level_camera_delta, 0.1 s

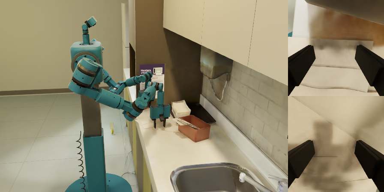R 113 861 1730, -1 100 1, -95 -1 -30, 64. L 13 844 2057, -9 97 21, 92 0 39, 61. Camera 884, 0 34 94, 100 0 0

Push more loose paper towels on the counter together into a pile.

R500500500500500500501 L500503502500500500499
